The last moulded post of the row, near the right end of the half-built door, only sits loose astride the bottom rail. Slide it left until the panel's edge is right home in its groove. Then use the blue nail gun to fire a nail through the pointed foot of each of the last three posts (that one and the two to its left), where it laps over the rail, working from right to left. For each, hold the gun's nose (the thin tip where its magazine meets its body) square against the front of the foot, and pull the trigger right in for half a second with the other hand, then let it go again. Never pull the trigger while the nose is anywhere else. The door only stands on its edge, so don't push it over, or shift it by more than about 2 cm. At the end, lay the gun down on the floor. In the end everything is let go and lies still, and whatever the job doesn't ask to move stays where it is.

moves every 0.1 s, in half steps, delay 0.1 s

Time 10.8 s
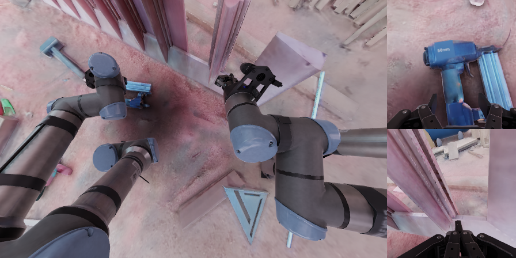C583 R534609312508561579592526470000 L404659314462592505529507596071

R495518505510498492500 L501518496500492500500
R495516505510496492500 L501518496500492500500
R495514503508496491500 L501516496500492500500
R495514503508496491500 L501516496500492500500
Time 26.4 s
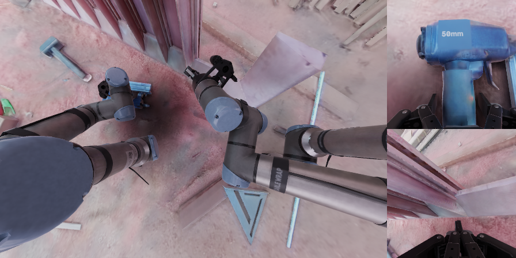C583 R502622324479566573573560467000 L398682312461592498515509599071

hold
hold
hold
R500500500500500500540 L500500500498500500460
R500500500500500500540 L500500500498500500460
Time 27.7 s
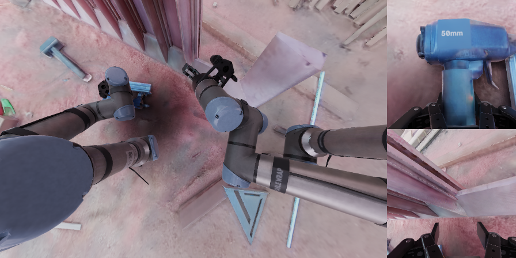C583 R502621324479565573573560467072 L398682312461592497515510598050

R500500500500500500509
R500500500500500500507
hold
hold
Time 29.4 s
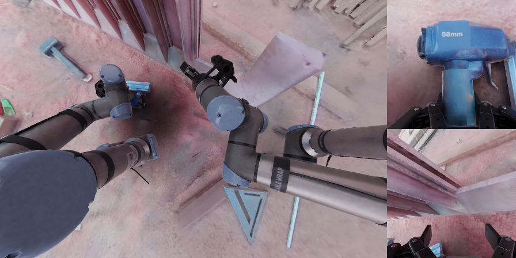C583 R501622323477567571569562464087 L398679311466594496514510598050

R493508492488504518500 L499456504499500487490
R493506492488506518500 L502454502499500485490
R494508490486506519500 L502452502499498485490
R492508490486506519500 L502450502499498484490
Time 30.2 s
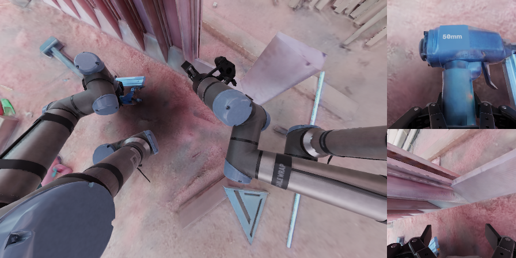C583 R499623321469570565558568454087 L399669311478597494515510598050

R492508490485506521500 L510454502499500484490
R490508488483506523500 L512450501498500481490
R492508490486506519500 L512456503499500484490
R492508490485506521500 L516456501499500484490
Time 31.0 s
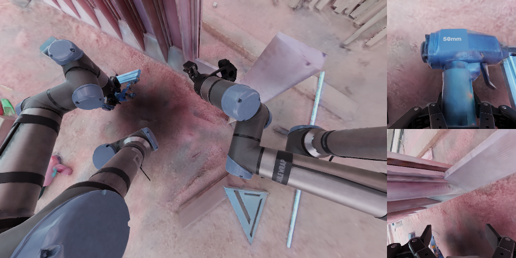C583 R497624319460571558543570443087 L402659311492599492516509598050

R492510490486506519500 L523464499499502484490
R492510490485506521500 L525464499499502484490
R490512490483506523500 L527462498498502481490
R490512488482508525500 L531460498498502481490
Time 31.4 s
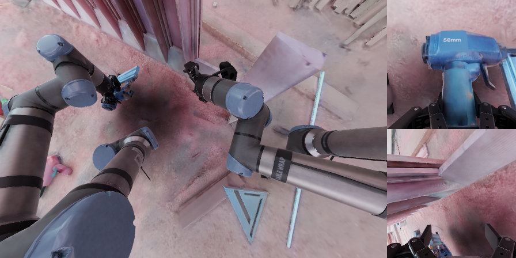C583 R495625317455571554535570438087 L405655311499600491517509598050

R492510490486506519500 L525466499498500483490
R492510490486506519500 L527468498499500485490
R492510490486506519500 L529468498499502485490
R490510490483506521500 L531468497499502484490
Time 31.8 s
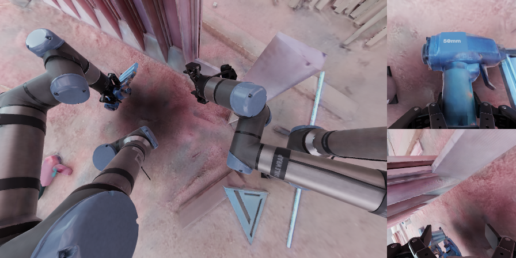C583 R494626316450570551527569433087 L409652310507599490518509598050

R490510488483506523500 L536466495498502481490
R492510490486506519500 L529470496499502485490
R492510490486506519500 L531472497499502485490
R492510490486506519500 L534472495499504485490
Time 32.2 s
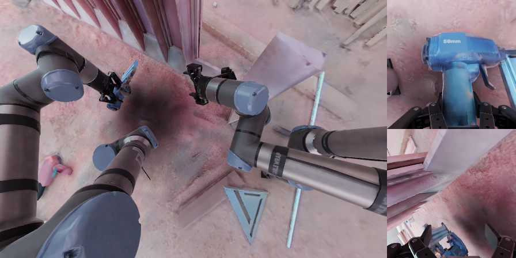C583 R493627315445568548519566428087 L412648310514598489520508598050

R492510490483506521500 L538472494499504485490
R492510490483506521500 L541472492499504485490
R492510490484506519500 L538474494499504487490
R492510490486506519500 L541476492499504487490
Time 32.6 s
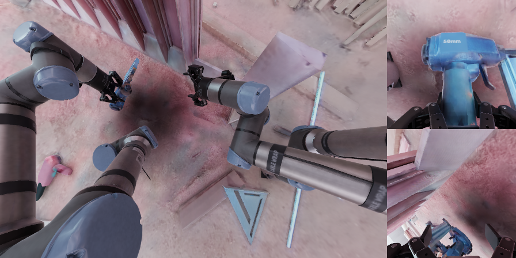C583 R492628314440566545512563423087 L417645309519597488522508597050

R492510490486506519500 L542478493501504488490
R492510490486506519500 L545478491501504488490
R492510490485506521500 L547480492501506488490
R492510490485506521500 L547480490501506488490
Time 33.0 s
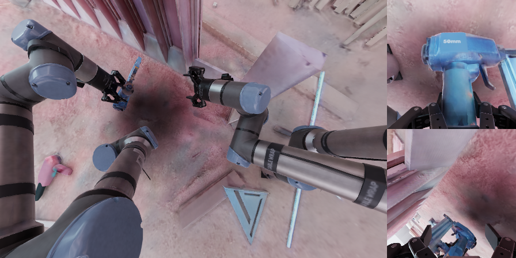C583 R491628313436564543505559419087 L422643308524596487524507597050

R493508492488506516500 L537484492500504492490
R493508492486506515500 L537484492500504492490
R493508492486506515500 L539484492500504492490
R493508492486506517500 L543482491500504492490
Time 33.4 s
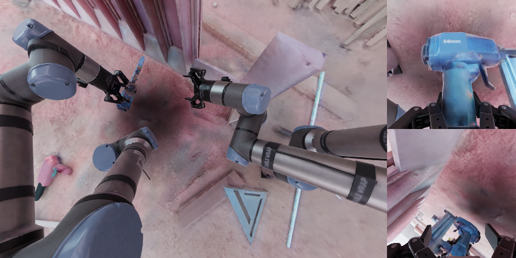C583 R490629312432561541498555416087 L426641306528595486526506596050

R494508490486506517500 L545482491500506490490
R492510490486504519500 L547482490500506490490
R493508492488504516500 L541484492500504492490
R493508492488504516500 L541484490500504490490
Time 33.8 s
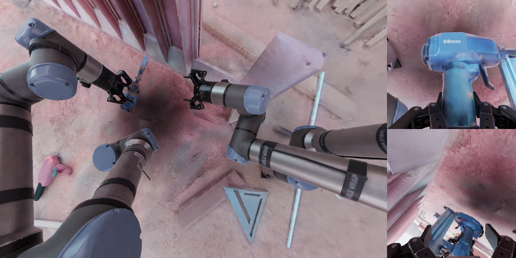C583 R489629311429558539493550413087 L432640305531594485528506596050

R493508492488504516500 L541484490500504490490
R494510490486506517500 L543484491500504490490
R494510490486506519500 L545482489500506490490
R492510490486506519500 L547482490500506490490
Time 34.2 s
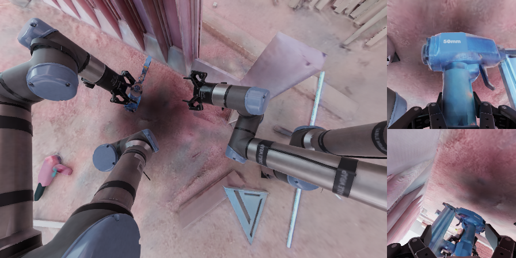C583 R488630310425555538488545411087 L436638304535592484530505595050

R493508492488504516500 L541484490500504492490
R493508492488504516500 L541484490500504492490
R493508492486504517500 L542484493500504492490
R494508490486506517500 L545484491500504490490
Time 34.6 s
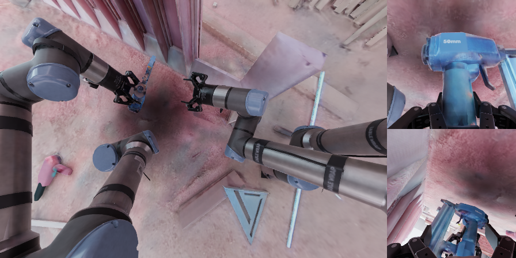C583 R487631309422551537483539409087 L441637303538591483532504595050

R494508490486506519500 L547484492500506490490
R494510490486506519500 L549482492500506490490
R494508490488506516500 L541484492500504492490
R494508490486504515500 L540484494500504492490
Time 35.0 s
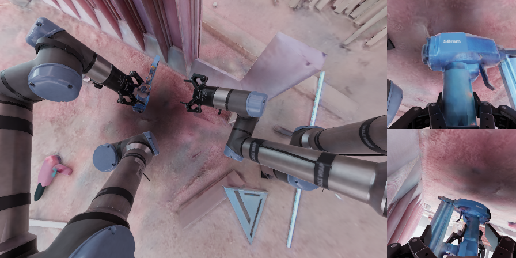C583 R486631308419547536478532408087 L447635302541589482534503594050

R492508490486504517500 L542486497500504492490
R492508490486504517500 L546484498500504490490
R492508490486506519500 L547484498498504489490
R492510490486506519500 L549484498498504489490
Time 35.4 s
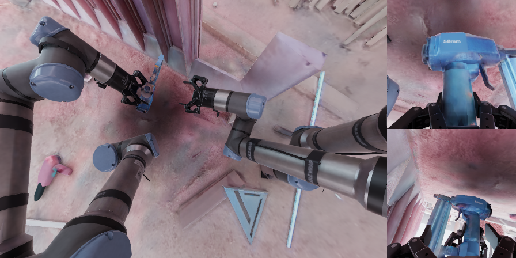C583 R485632307417543535474525407087 L452634301544588481536502593050

R493508492488506516500 L541486499500504492490
R494508490488504516500 L541486499500504492490
R494508490488504516500 L541486501500504492490
R494508490486504517500 L543486501500504492490
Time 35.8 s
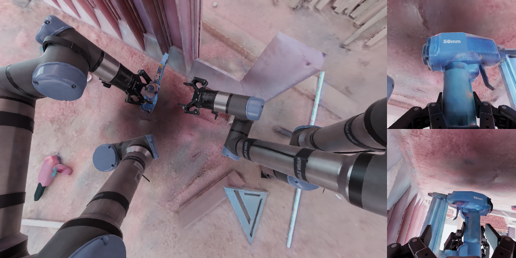C583 R484632306414538535470519406087 L457633301547586480538501593050

R494508490486504517500 L542486503500504492490
R494508490486504515500 L542486503500504492490
R493508492488504516500 L540486505500504492490
R493508492491504512500 L534488503499502494490
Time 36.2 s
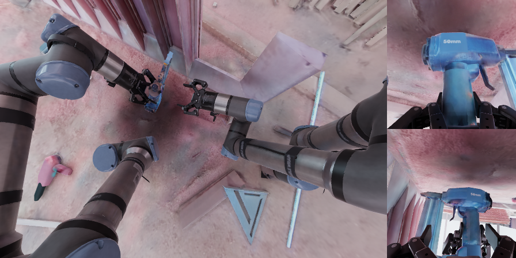C583 R484633305413534535467512406087 L461632301549585479539500592050

R495506493492504510500 L530488504501502494490
R495506493492504510500 L528490504
R497506495492504509500 L526490504501502494490
R497506495492502509500 L524490503
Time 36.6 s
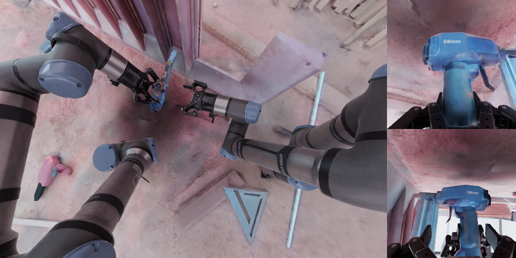C583 R483633304411531535465506406087 L465630301551583478540499592050

R497506495494502509500 L522492503
R497506495494502507500 L520492504499502496490
R497506495494502507500 L520492504
R497504495495502505500 L518492504
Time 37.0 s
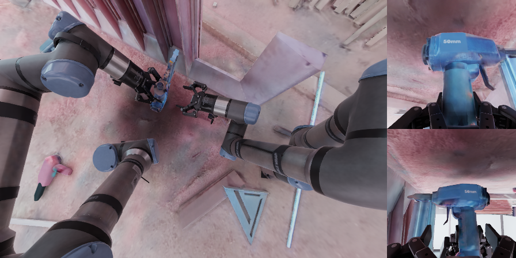C583 R483634304411528535464503407087 L468630301552583478541499591050

R499504496495502505500 L516492503501502496490
R498504498495502505500 L514492503
R498504498 L514494503
R498504498 L512494503
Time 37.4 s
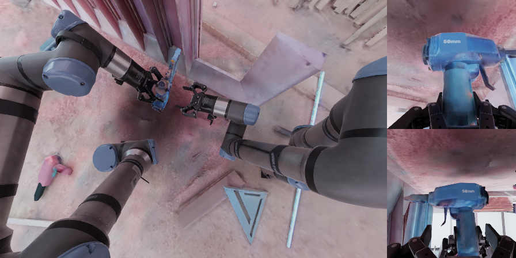C583 R482634303410527535463500407087 L470629302553582477541499591050

R498504498497500503500 L512494503
L510494502
L510494502500500498490
R498500498499500504500 L510494502
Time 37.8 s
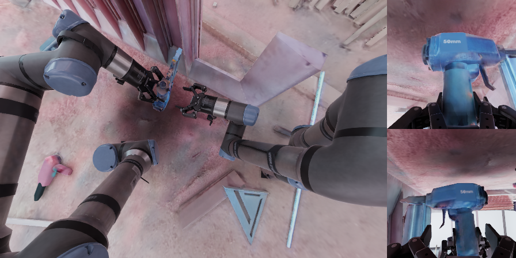C583 R482634303410526535463498407087 L471629302553582477542498591050

L510494502
R498500500497502503500 L510494502501502496490
L512494503
L512494503
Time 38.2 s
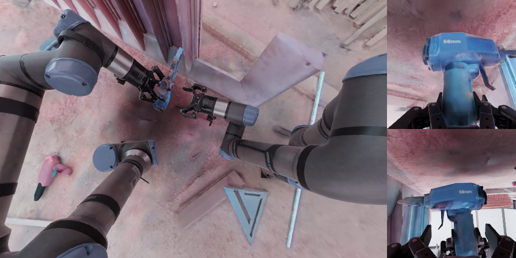C583 R482635303410525535463497407087 L472629302554581477542498591050

R498500500497502503500 L512494503
L508494502
L506494501
L504494501
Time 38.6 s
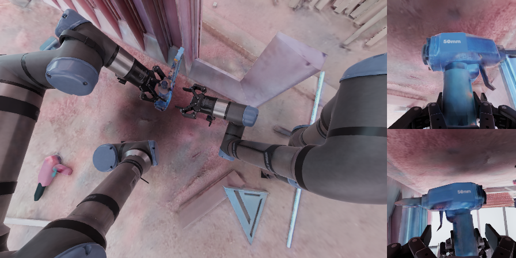C583 R482635303410524536462495408087 L473629302554581477543498590050

L504496501
L502496500
hold
hold
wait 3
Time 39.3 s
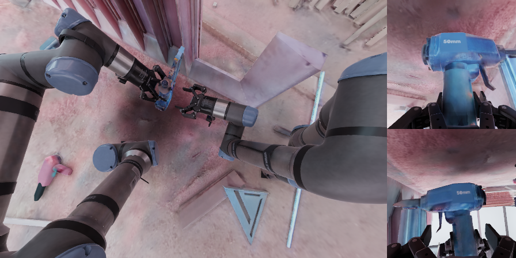C583 R482635303410524536462495408087 L473628302555581477543497590050

hold
R497500503 L502500502497502495490
R494500507 L503500503494502490490
R492500510 L505498503490504488490
R491502512 L507498504491504486490
R491502514 L507498504491504486490
R491502512 L507498504490504488490
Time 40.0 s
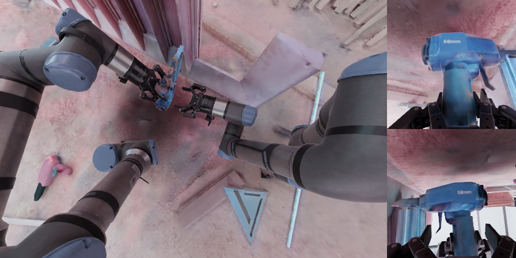C583 R481635304410524536462495408087 L474628302558577474544498590050

R491502512 L507498504490504488490
R492502510 L505498503492504488490
R494502511 L505500503492504490490
R494502509 L505500503494502490490
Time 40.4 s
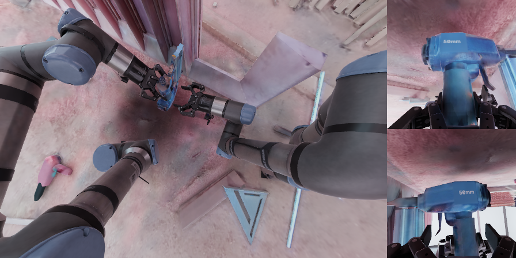C583 R480635305410524536462495408087 L474627302561573470545499589050

R494502507 L503500503493502492490
R494502507 L504500501495502493490
R494502507 L504500501495502493490
R496502507 L504500501495502493490
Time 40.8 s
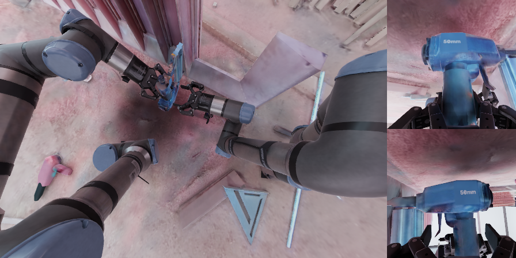C583 R479635306410524536462495408087 L475627303563570468546499589050

R496502507 L503500503495502493490
R496502507 L503500503493502492490
R494502507 L503500503493502492490
R494502507 L503500503493502492490
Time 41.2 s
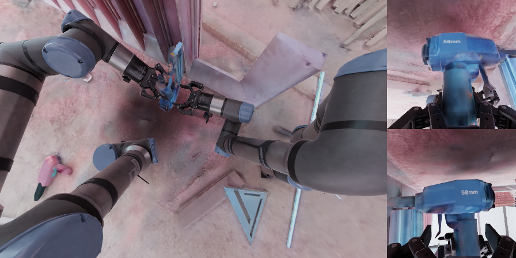C583 R478635307410524536462495408087 L475627303565568466547499588050

R494502507 L503500503495502493490
R494502507 L504500501495502493490
R497502505 L502500500497502495490
R497502503
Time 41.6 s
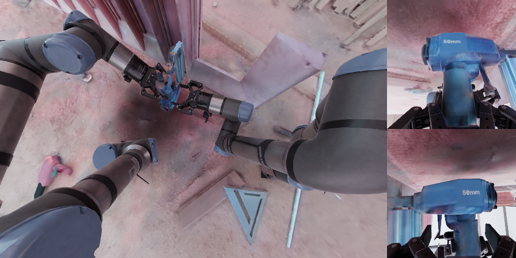C583 R478635307410524536462495408087 L476627303567565464548500588050

hold
hold
hold
hold
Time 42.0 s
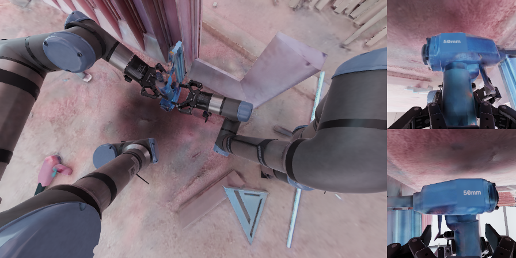C583 R478635308410524536462495408087 L476627303567564463548500588050

hold
R497500503 L502502500
R494502507502500500500 L504502501
R488502510 L504502501
R483502511 L504502501
R481500512
R479500512
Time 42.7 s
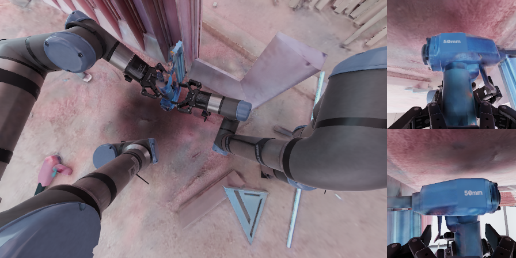C583 R476636309410523536462495408087 L476627303567564463548500588050

R481502510500502498500
R482502506 L502500500
R484502507502510498500
R484502507503516497500
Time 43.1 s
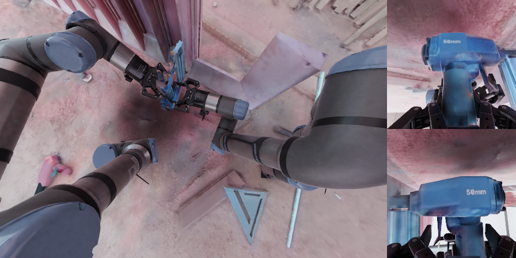C583 R474636310410524537461495408087 L476627304567564463548500588050

R489502506502516498500
R490502506505520497500 L500500502
R492502507505520497500
R492502509505522497500
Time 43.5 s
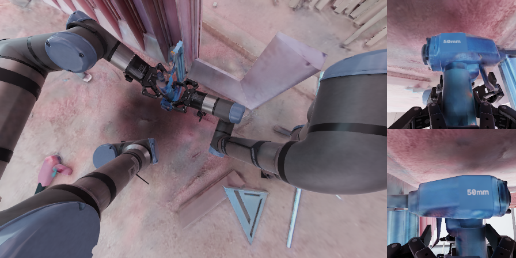C583 R473636311413524543455497411087 L477627303567564463548500588050

R492502509505522497500
R494502507503518497500
R494502507502518498500
R495502505502516498500 L500500500
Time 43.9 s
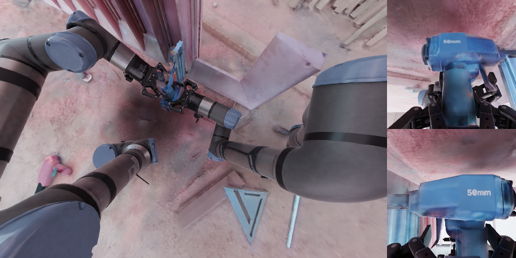C583 R472636312417524551448500415088 L477627304567564463548500588050

R495502505502516498500 L502500500
R495502505504516499500
R495502505505516497500
R494502507505516497500
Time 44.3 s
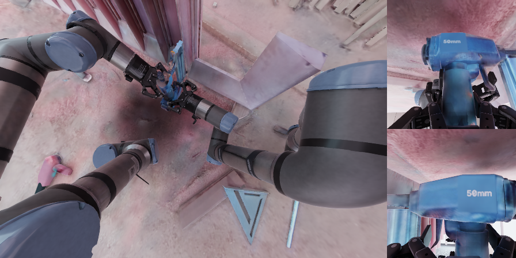C583 R471637313421524556443501418088 L477627304567564463548500588050

R497502505502514498500
R499500506502510498500 L502500502
R501500504500506500500 L501500504
R501500504 L501500504
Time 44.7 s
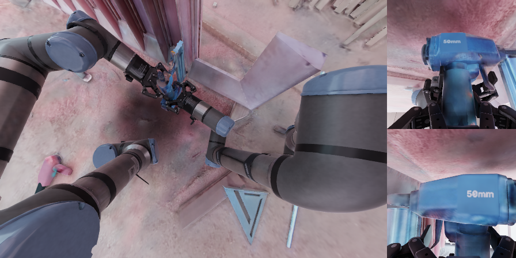C583 R471637314425524561437503422088 L477627304567564463548500588050

L503500507
L503500507
L503500507
L503500505
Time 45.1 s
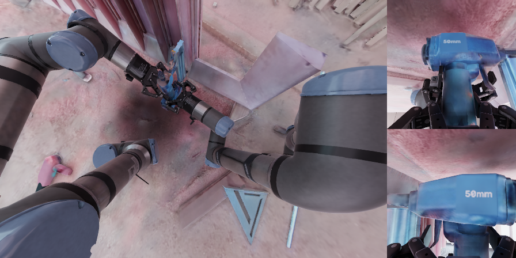C583 R471637314425524562437503423088 L477627305567564463548500588050

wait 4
R502500502
L499500504
L499500504
L499500504
L499500504
hold
hold
hold
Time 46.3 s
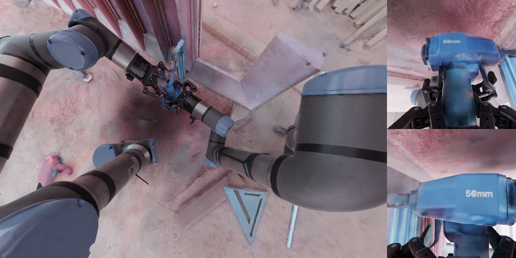C583 R471637315425524562436502423088 L477628305567564463548501588050

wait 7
R498500500500500500478
R497500497500500500478
R497500495500500500478
R497500495
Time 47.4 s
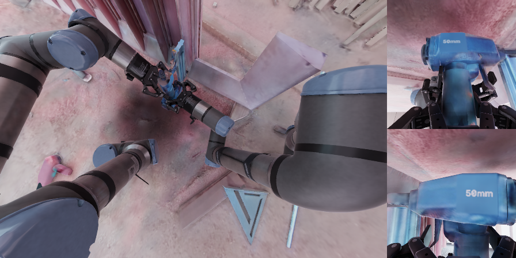C583 R471637315425524562437502423082 L477628305567564463548501588050

R502500500500502498489
R502500500500502498489
R502500500500502500489
hold
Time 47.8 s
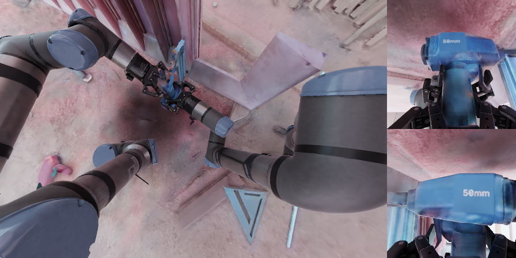C583 R470637314425524562437503423077 L477628305567564463548500588050

hold
hold
hold
hold
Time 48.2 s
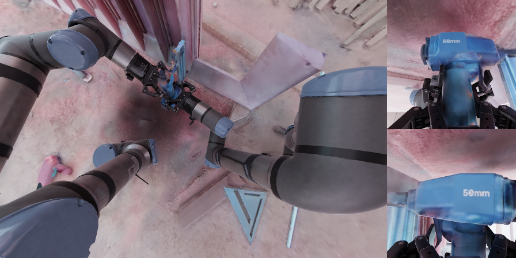C583 R471637314426524563436503423077 L477628305567564463548500588050

R502500500500500500514
R502500500500500500510
R502500500500500500510
R500500500500500500510
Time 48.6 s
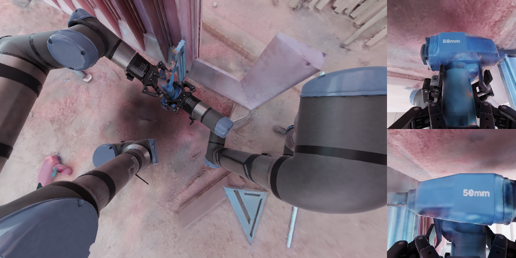C583 R471637314426524563436503423080 L477628305567564463548500588050

R500498500500498500505
R498498500
hold
hold
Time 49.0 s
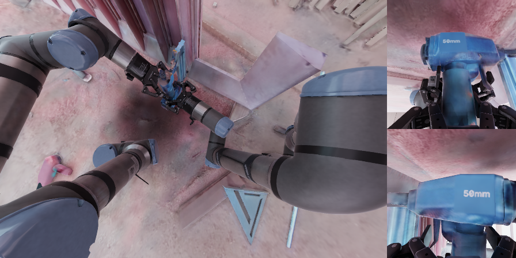C583 R471637314426524562436503423087 L477628305567564463548500588050

hold
hold
hold
hold
